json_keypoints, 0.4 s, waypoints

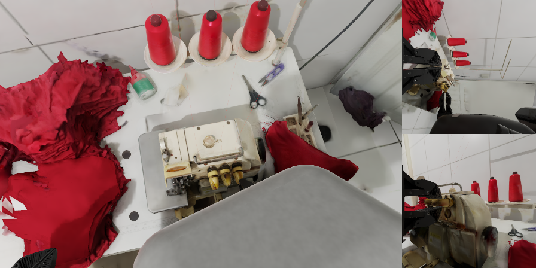R 217 -82 177, 87 49 -11, -13 0 -99, 17. L 148 291 324, 64 -76 -9, -77 -64 0, 0. Camera 148 31 856, 29 -6 -95, -19 -98 0
{"right": {"points": [113.1, -139.9, 190.4, 219.4, -81.5, 194.9, 214.7, -81.7, 158.4]}, "left": {"points": [71.6, 382.7, 334.0, 140.8, 284.7, 323.7, 156.1, 297.6, 323.8]}}

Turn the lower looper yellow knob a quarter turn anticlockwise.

{"right": {"points": [121.6, -146.0, 210.8, 219.7, -77.5, 192.5, 215.2, -86.5, 162.5]}, "left": {"points": [71.6, 382.6, 334.3, 140.9, 284.7, 323.9, 156.2, 297.6, 324.0]}}
